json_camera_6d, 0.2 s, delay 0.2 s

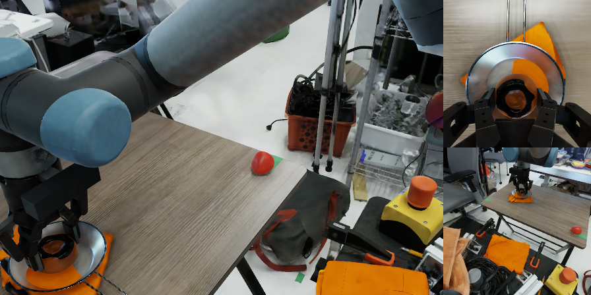R -240 144 634, 0 82 57, -58 46 -67, 52. Camera 527, 0 -83 -56
{"arm": {"position": [-0.240, 0.144, 0.634], "rotation": [0.815, 0.327, -0.478, -0.579, 0.464, -0.670], "gripper": 0.052}}

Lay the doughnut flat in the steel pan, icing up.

{"arm": {"position": [-0.238, 0.149, 0.638], "rotation": [0.815, 0.323, -0.480, -0.579, 0.459, -0.674], "gripper": 0.072}}
